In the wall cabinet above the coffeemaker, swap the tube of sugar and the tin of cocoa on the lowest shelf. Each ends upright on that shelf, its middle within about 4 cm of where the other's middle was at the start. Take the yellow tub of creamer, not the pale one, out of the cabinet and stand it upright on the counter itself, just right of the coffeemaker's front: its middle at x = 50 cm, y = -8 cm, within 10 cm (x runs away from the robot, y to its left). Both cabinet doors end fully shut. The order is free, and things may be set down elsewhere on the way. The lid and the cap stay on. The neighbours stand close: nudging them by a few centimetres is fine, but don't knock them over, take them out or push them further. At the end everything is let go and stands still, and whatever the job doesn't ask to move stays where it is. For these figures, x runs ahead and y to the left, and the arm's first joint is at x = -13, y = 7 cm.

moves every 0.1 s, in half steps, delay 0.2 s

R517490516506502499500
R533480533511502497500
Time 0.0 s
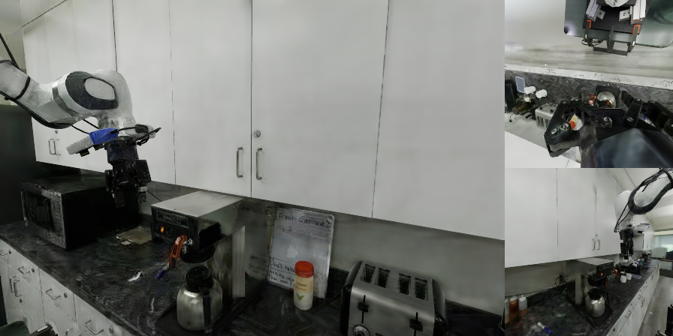C508 R425545402520596481416527547089e360444314

R552468550517504496492
R566460559522506495492
R573458563522506495489
R574458566522506495495
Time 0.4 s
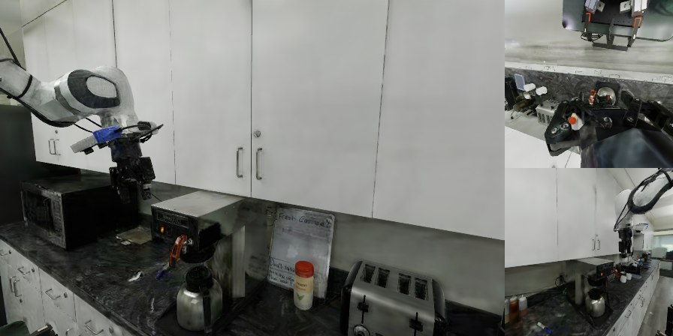C508 R428543406522597487417525549084e360444314

R574458568522506495492
R574458568522506495500
R574458568522506495492
R574458568522506495500
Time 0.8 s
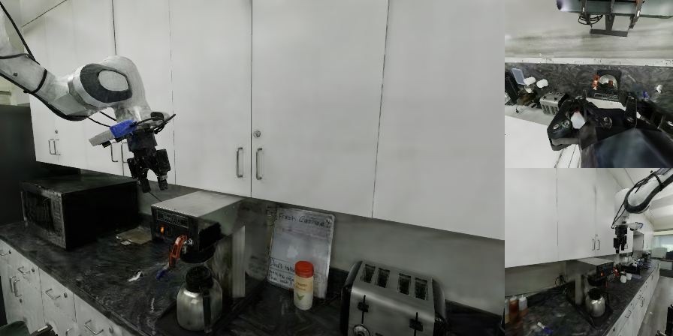C508 R438537415524597498419522554073e363444317

R573460570524506496492
R573460570524506496500
R571460569524506496492
R571460569523506498500
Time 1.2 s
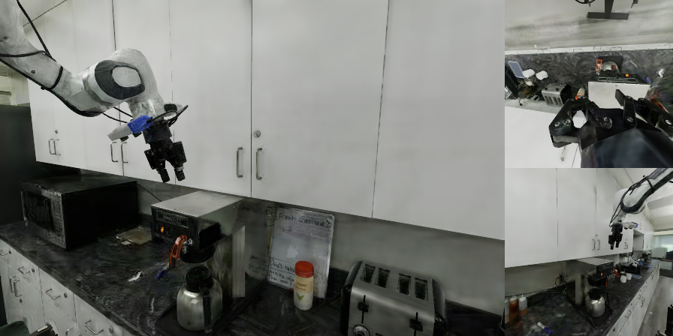C508 R448531424528596508421518558064e367443321

R571458571523508498492
R571458571525508498500
R571458571525508498492
R571458571525508498500
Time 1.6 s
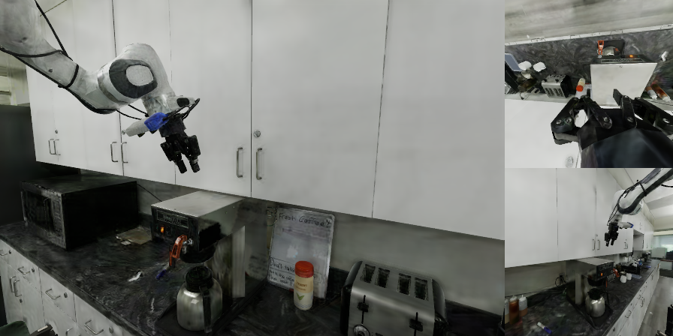C508 R456526432531593517422515561058e370443324

R573458572524506496484
R571460569524506496488
R555470553517506498490
R550474547516506500500
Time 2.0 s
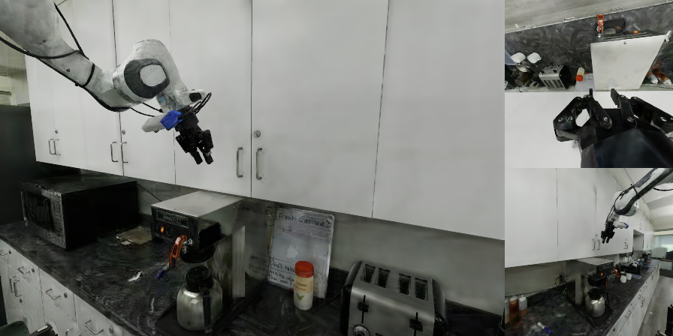C508 R465520442534590528424509565047e375443329

R545474544515506499500
R543474542515504499500
R538478536513504499500
R535480531512504501500
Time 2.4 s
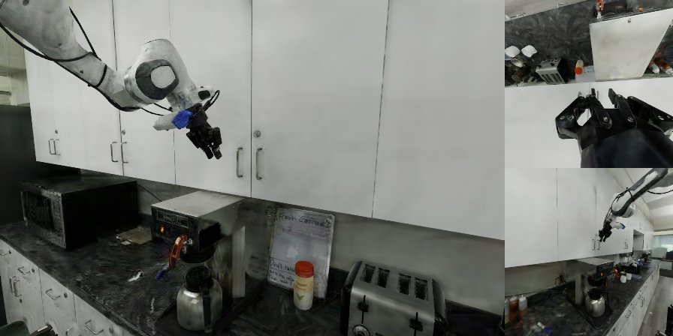C508 R473516449537586535426505567037e379444333

R532484529510504500500
R529484524508502500500
R525486523508502500500
R526486521508502500500
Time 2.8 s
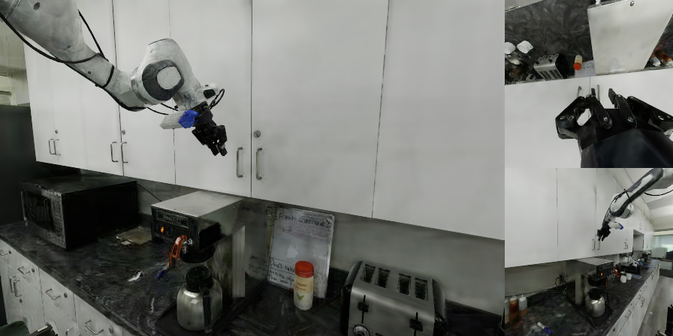C508 R476514453538584539426502568037e381444335

R524486520508502500500
R524486518506502499500
R521488515
R516490510
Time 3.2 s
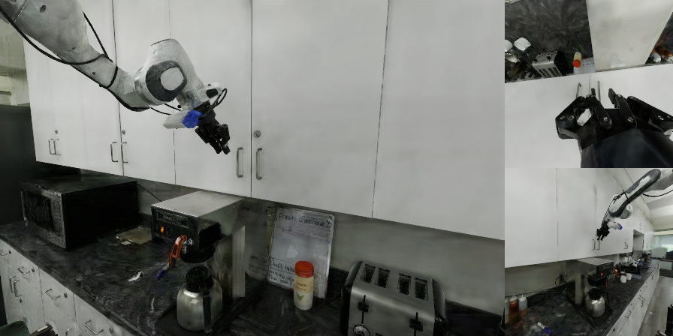C508 R478512455539583541427501568037e382444336

R515492508
R513494507
R511494505
R511494505
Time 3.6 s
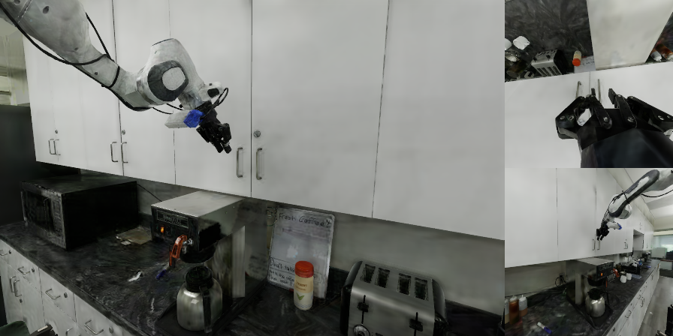C508 R479512456539582541427501568037e383445337

R509496504
R507498504
R503500503
hold
hold
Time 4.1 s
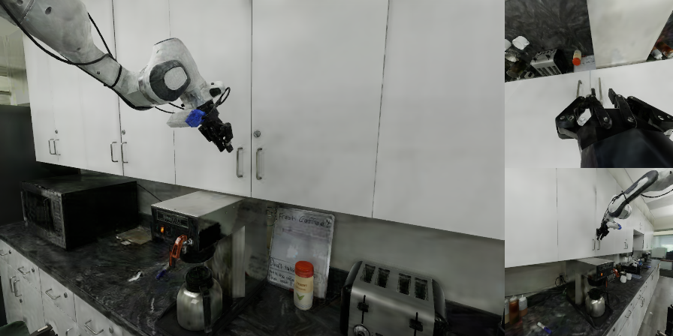C508 R481511456539582542428500569037e384445338

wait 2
R505518512
R511538523
R518556535
R524570543
R532568553
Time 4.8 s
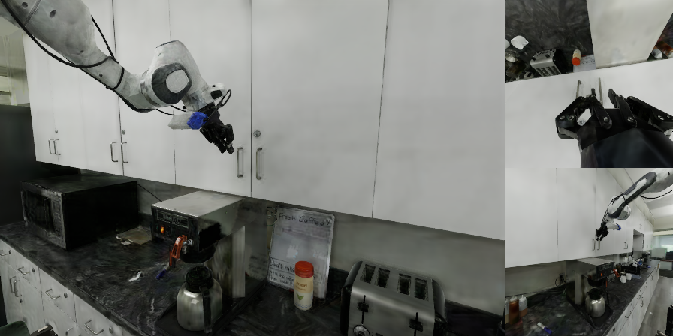C508 R481512457539582542428499569037e384445338

R538562557
R540544555
R538532553
R528516538
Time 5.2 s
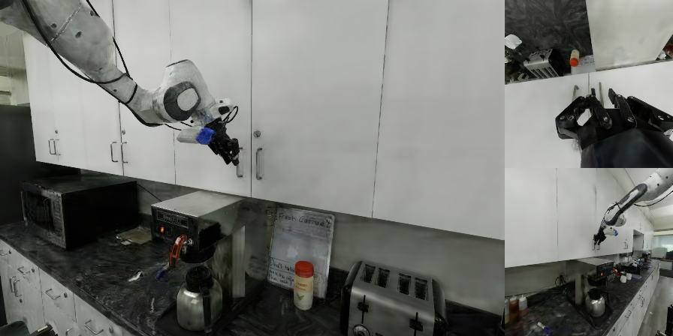C508 R486524464538582543427498568037e391448346

R517504525
R507498514
R501496506
R497496503
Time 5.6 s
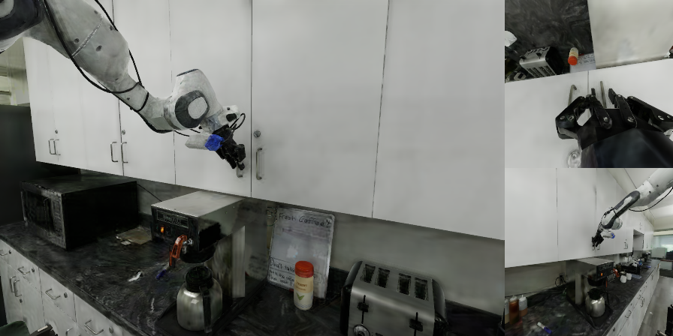C508 R490527469538582543427498568037e396451351

R498498501
R496500501498500500463
R498500501500500500463
R498500500500500500466
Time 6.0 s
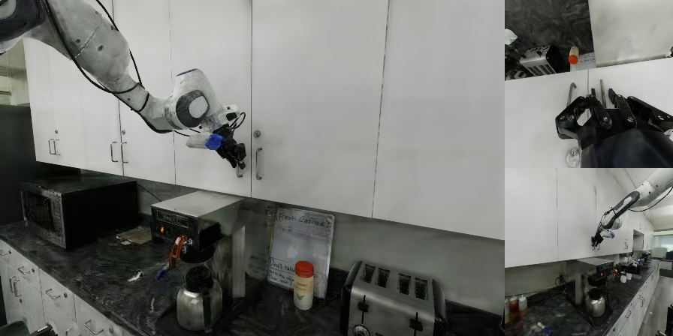C508 R490527469539582543427499568037e396452351

R499500498500502500475
R499500498500500502484
R500500498500500502491
R500500498500500502491
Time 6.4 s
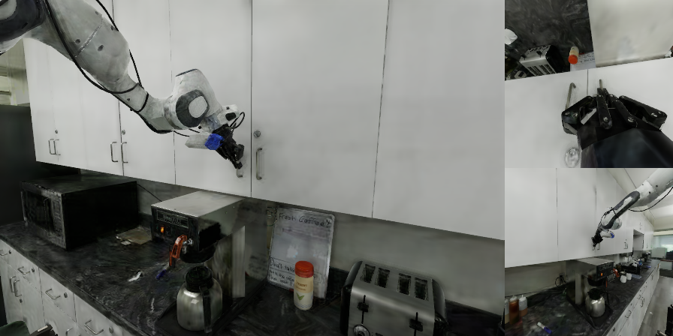C508 R490527470539582543427499568009e396452351

R500500498500500502491
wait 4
R493500488500504500491
R485500478500508500491
R467500459500516500491
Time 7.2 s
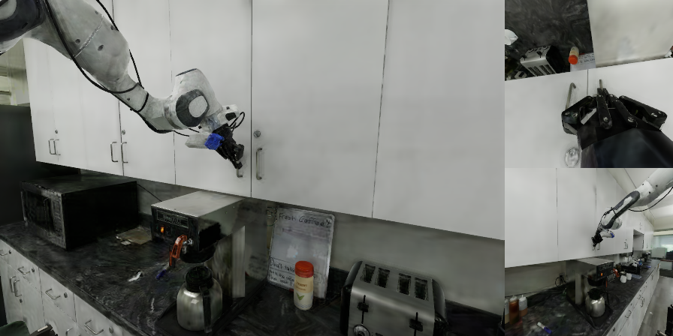C508 R490527470539582542427499568009e396451351

R451500439500522500491
R433500422500526500491
R421500410498528500491
R411500408500530500491
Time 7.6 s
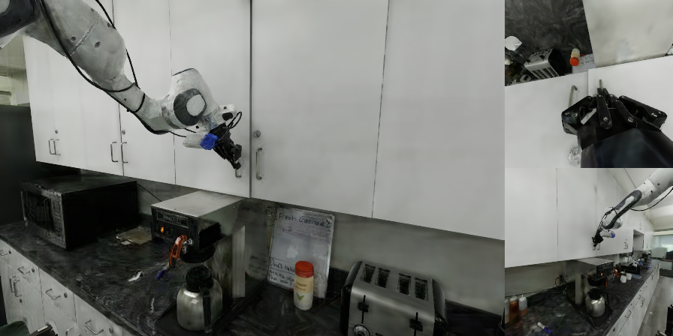C508 R489527468540582541431499572009e395451350

R407500409500530498491
R402500412500528498491
R401500416500528498491
R397500423500526498491
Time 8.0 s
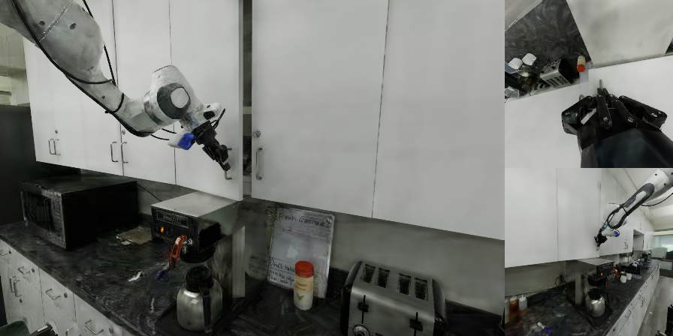C508 R479527457546582533444499583009e386446342

R396500427500526498491
R395500433500524498491
R392500436501524496491
R391500442501524496491
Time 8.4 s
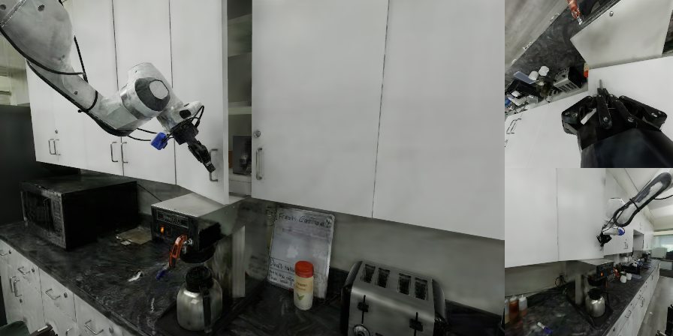C508 R467527448550583525457499591009e378444333

R390500446501524496491
R390500452501522496491
R391500457501522494491
R392498463501522494491
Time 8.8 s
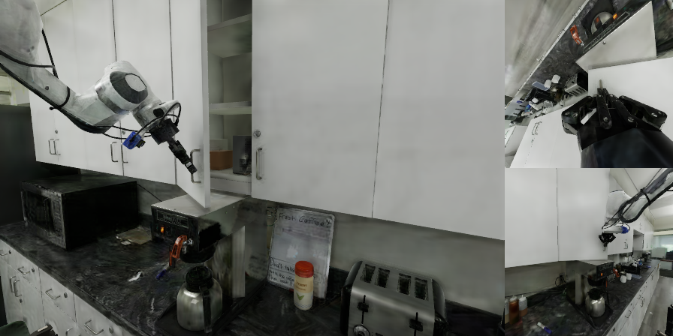C508 R454527441553583516472499596009e371443327

R393498467501522494491
R393498474501522494491
R394498478503522497491
R395498482502522499491
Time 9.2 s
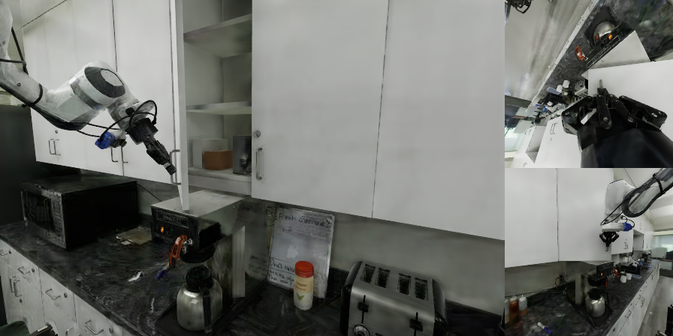C508 R440527436556583508486500599009e364443322

R395498484504524499491
R395498491504524499491
R397498493502526500491
R400498498502526500491
